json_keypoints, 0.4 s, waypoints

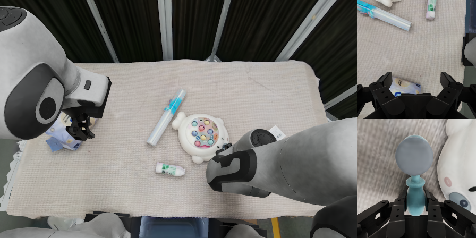R 293 -211 21, 0 0 -100, 90 44 -1, 27. L 324 251 318, -2 -1 -100, -100 2 2, 85. Camera 136 7 827, 39 2 -92, 8 -100 2
{"right": {"points": [294.0, -210.5, 141.2, 272.3, -221.2, 21.3, 314.7, -200.5, 21.1]}, "left": {"points": [326.1, 252.0, 438.2, 271.2, 252.0, 319.3, 376.0, 250.3, 317.1]}}

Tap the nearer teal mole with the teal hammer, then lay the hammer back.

{"right": {"points": [296.5, -203.0, 202.4, 289.0, -212.8, 82.6, 307.1, -204.1, 82.4]}}
